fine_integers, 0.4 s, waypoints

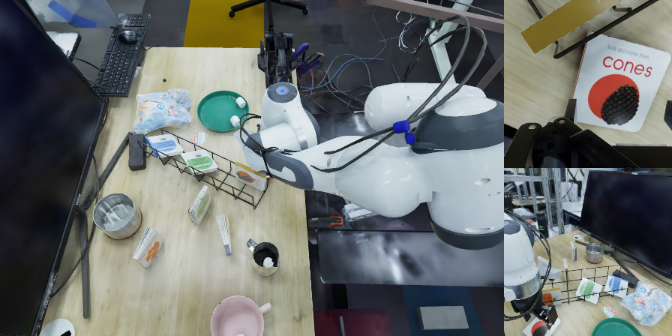R 322 -61 44, 3 -8 -100, 55 -83 8, 85. Camera 367 506 972, 2 -50 -87, -100 -3 0
32226,-6095,4401,29320,8753,85,8501

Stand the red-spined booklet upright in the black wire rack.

31999,-5095,4501,30093,5072,214,8577
